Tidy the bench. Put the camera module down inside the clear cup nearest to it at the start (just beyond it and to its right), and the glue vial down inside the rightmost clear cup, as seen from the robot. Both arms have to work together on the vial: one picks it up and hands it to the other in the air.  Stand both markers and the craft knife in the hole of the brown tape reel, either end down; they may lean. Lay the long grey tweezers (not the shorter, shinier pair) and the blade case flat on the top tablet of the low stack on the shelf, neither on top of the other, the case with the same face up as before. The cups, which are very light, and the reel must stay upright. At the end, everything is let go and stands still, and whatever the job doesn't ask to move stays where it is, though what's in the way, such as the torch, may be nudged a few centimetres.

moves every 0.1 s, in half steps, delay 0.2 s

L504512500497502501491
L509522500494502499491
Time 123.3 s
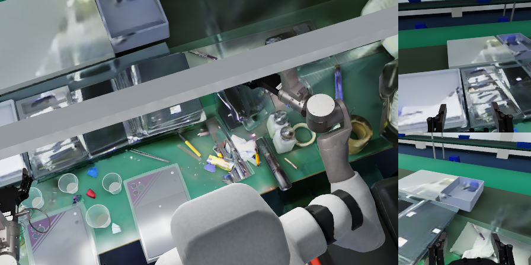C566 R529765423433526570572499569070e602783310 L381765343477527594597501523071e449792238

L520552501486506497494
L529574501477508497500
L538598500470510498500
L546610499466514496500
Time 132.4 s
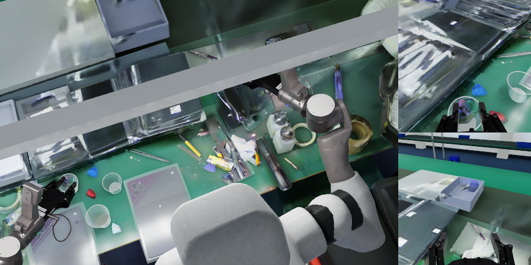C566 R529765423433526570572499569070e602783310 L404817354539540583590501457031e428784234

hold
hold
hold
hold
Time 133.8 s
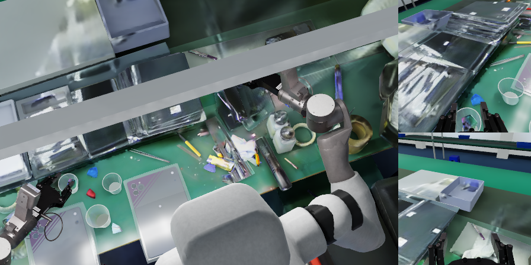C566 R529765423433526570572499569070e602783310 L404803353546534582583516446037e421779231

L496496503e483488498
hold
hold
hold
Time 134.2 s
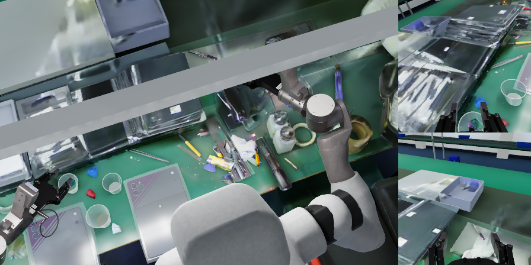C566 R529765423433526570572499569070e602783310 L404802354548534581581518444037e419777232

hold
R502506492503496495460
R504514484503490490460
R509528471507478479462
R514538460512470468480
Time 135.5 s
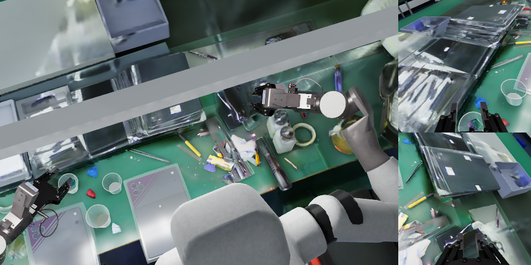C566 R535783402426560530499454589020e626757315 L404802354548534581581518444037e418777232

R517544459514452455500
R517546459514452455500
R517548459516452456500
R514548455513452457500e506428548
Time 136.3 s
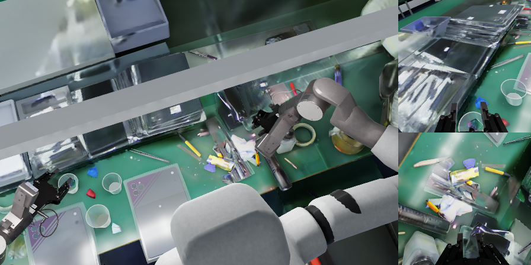C566 R541802386465593509419465548020e629731334 L404802354548534581581518444037e418777232

R511556456513448457500
R511558456511450456500
R510556458510454460500
R506552463509456464500
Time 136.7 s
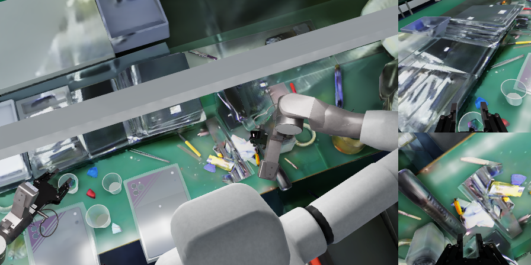C566 R544813378492599511401491513020e620717349 L404802354548534581581518444037e418777232

R503538472506470476500
R499526479502482483500
R498512490502492492500
R500504496e502514501
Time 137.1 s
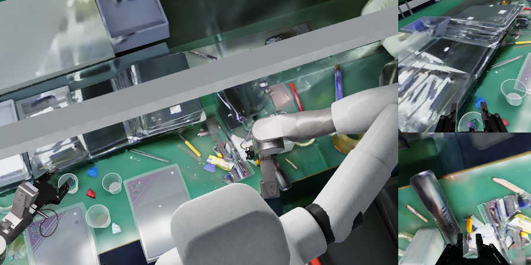C566 R544821373508598517401509491020e607709362 L404802354548534581581518444037e418777232

Re512514495
hold
hold
hold
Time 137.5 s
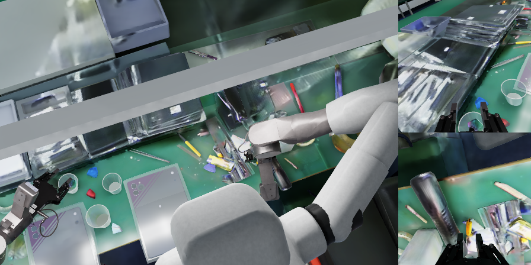C566 R544821373509598517401511490020e605710363 L404802354548534581581518444037e418777232

R502506501
R502512501
R502514501
R502514501500502500500e505520498
R501516503e507522499
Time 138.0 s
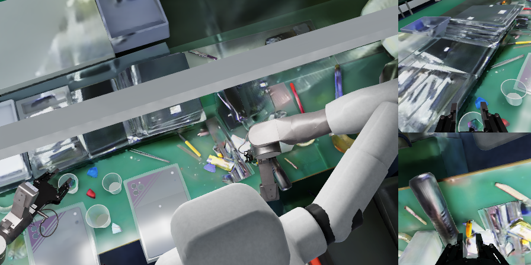C566 R544823373509598517401511490020e605711364 L404802354548534581581518444037e418777232

R503516499497504501500
R503516499
R502516501500504500500
R502514501
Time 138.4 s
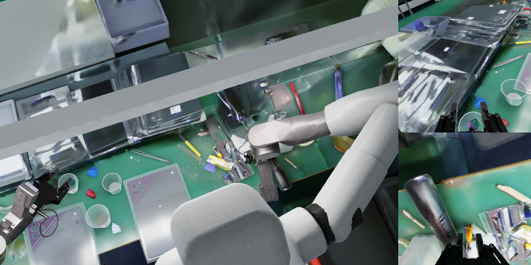C566 R545826373509598516401510491020e605714364 L404802354548534581581518444037e418777232

R499514502
R499514502
R499514502
R500512500
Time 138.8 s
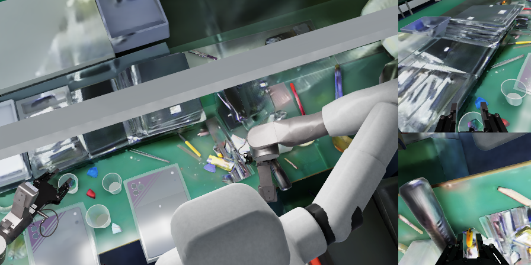C566 R545829373509598516401510492019e603714365 L404802354548534581581518444037e418777232

R500500500
R500500500
hold
hold
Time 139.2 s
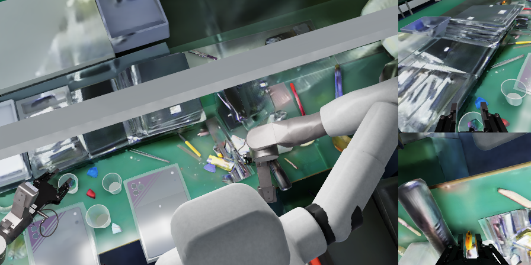C566 R545829373509598517401510492018e603715366 L404802354548534581581518444037e418777232

hold
R500502500500500500495
R500502500500500500495
R502504501
R502506501
R502508501
R500500500
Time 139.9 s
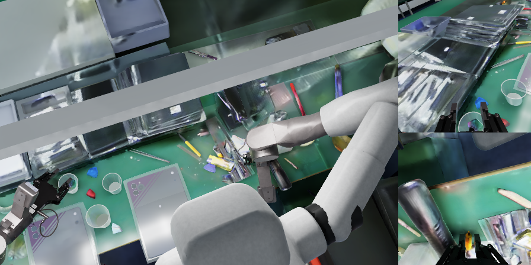C566 R544830373509598517401510492013e603715366 L404802354548534581581518444037e418777232

R500500500
R500498500
R500496500
R500498500
hold
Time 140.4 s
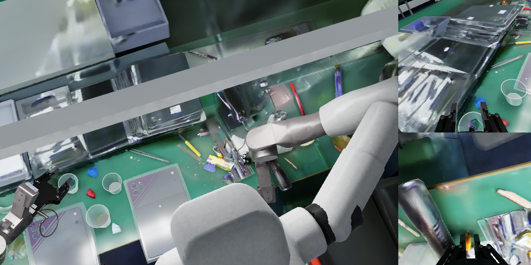C566 R544830373509598517401510492012e602715366 L404802354548534581581518444037e418777232

hold
R504498500
R506496501
R506498501
hold
R503502499
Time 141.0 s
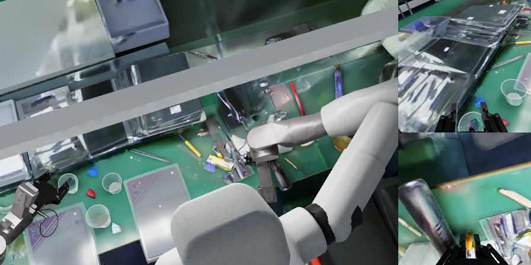C566 R545829373509598517401510492012e603715365 L404802354548534581581518444037e418777232

R501504498
R500506500
R500508500
R500500500
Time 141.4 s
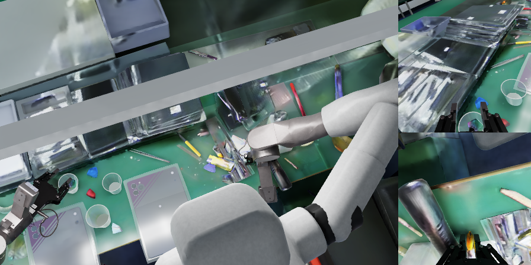C566 R545830373509598517401510492012e603715365 L404802354548534581581518444037e418777232

hold
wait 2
R500500500500500500496
hold
hold
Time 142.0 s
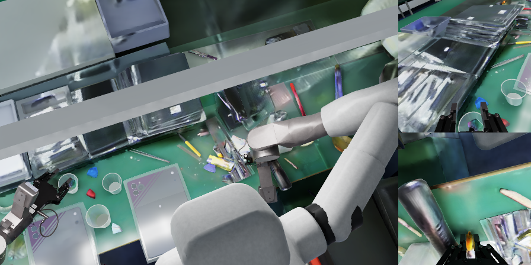C566 R545830373509598517401510492010e603715365 L404802354548534581581518444037e418777232

hold
hold
hold
R502498496
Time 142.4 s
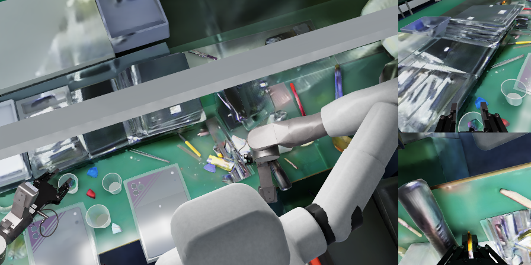C566 R545830373509598517401510492006e604715365 L404802354548534581581518444037e418777232

R505498491
R510498480497500501500
R513498471495500502500
R514500460491502504500
R513500453487502507500
R504500457490502506500
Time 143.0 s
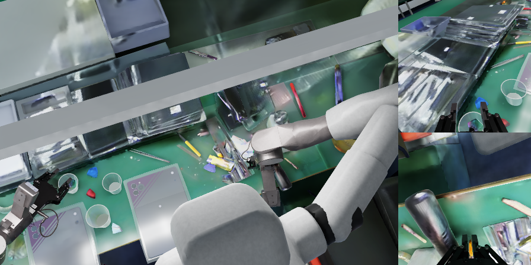C566 R548830367508599513401509492006e607716363 L404802354548534581581518444037e418777232

R499500463494502503500
R496500473
R497500480
R498500490
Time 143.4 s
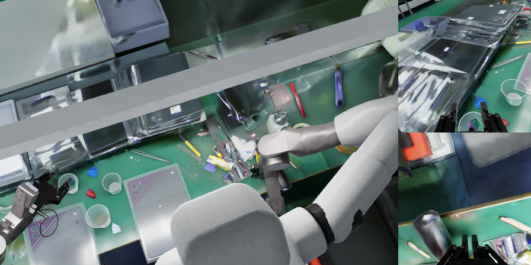C566 R548830360505600508400506493006e611717360 L404802354548534581581518444037e418777232

R498500495
hold
hold
hold
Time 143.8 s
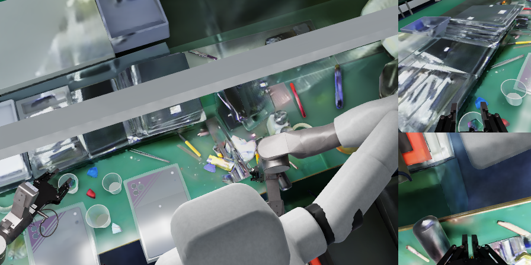C566 R548830359505600507400505493006e611717360 L404802354548534581581518444037e418777232

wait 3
R499502506502500501511
R498502512503498499511
R498502512503498499507
R498502512503498499500
R499502515505496498500
